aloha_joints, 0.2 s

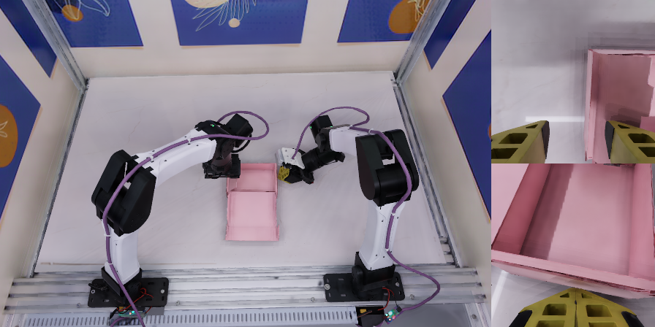R joints 11 116 67 -39 -49 -86, 322 -114 25, -12 75 -65, 99 15 -1, 0. L joints -41 112 85 -55 -7 -38, 315 61 70, 19 1 -98, -2 -100 -1, 43. Camera -178 -5 964, 51 0 -86, -2 -100 -1
[-0.710, 1.946, 1.486, -0.962, -0.120, -0.669, 0.45, 0.190, 2.027, 1.177, -0.683, -0.853, -1.494, 0.00]

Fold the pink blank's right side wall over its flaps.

[-0.725, 1.993, 1.461, -0.883, -0.129, -0.697, 0.46, 0.190, 2.027, 1.177, -0.683, -0.853, -1.494, 0.00]
